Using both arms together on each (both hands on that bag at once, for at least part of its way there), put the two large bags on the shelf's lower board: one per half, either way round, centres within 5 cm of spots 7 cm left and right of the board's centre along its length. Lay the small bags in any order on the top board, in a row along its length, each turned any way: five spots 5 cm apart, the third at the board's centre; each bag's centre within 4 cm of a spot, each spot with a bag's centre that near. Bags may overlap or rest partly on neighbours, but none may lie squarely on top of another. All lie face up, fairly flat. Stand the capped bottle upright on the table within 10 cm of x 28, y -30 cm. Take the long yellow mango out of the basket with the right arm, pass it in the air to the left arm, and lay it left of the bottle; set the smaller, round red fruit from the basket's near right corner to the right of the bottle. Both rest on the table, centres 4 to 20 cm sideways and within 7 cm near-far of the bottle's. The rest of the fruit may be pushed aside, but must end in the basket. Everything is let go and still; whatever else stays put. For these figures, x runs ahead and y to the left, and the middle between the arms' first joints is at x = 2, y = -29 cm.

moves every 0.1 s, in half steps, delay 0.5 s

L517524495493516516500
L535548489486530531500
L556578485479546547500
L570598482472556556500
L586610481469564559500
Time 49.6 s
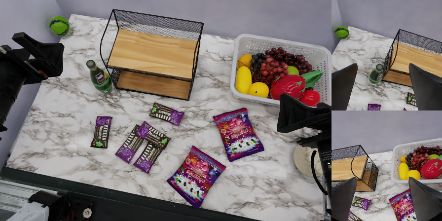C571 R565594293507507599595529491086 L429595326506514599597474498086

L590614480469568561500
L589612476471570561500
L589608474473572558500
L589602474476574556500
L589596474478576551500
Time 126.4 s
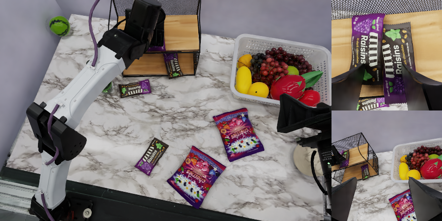C571 R565594293507507599595529491086 L483644374504554584600502495061

L505490495504494497500
L506486501505494495500
L506484501505494495500
L505484503505496495500
L504488501504498497500
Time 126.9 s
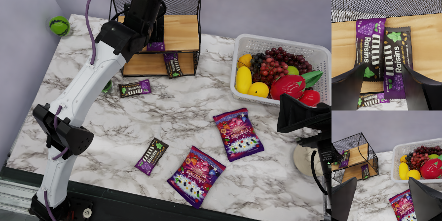C571 R565594293507507599595529491086 L482640374502556583600503496061

L504496501
L504498499
L506498499
L504502497
L504502497
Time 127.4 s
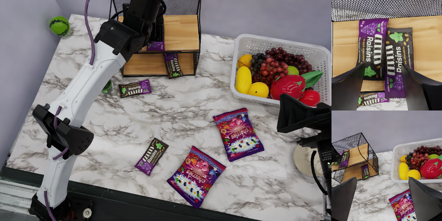C571 R565594293507507599595529491086 L482639374501555583600502498061

L504504497
L504504497
L504504497
L504504497
L502504500
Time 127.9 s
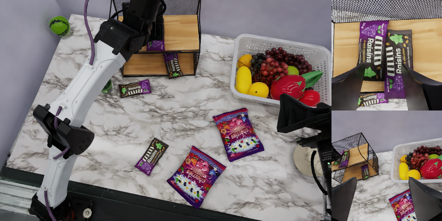C571 R565594293507507599595529491086 L482638375500555584600501499061

hold
hold
hold
hold
hold
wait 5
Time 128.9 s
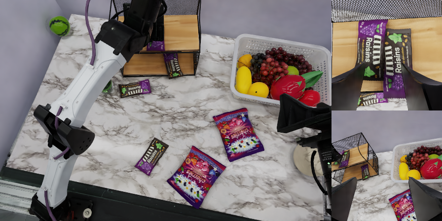C571 R565594293507507599595529491086 L482639374501555584600501498061

L503494475502506500500
L507490452502514500500
L501492402496522503500
L498460368496528503500
L501472341491536508500
L507474340491540508500
L503482351491548508512
L499488360489554508512
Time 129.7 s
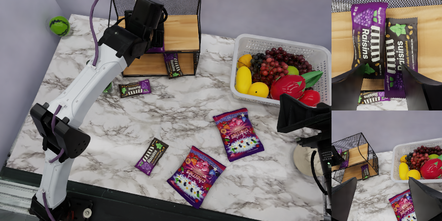C571 R565594293507507599595529491086 L481644371500558582600504497061

L489502394486558511509
L482514422484562513500
L476532450481564516500
L466550460476564521500
L455552470476564521500
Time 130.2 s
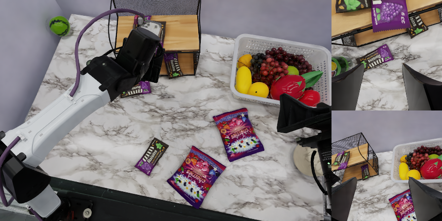C571 R565594293507507599595529491086 L480646340512568572596510474067

L452552473474562522500
L455562470472564524500
L457572466468566525500
L459574467466566525500
L460564471468566523500
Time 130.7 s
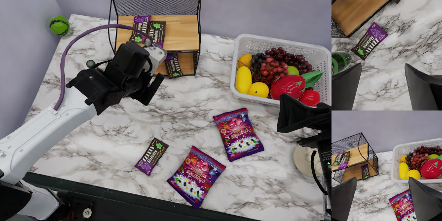C571 R565594293507507599595529491086 L478651329528578556580514441072

L463552479471562518500
L466548484474560515500
L471550500476550513500
L476552515480540510500
L483548530485526505500
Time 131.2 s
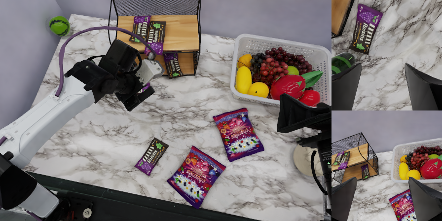C571 R565594293507507599595529491086 L470662326530590531553512416072

L485542538488516500500
L490532541491508498500
L492526542493504495500
L494516524493502495500
L495508505493502495500
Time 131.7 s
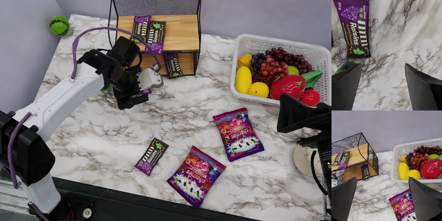C571 R565594293507507599595529491086 L466673328526596511525504403072

L494500491491502496500
L496494489493502495500
L496494489493502495500
L496496489493502497500
L496496491493500497500
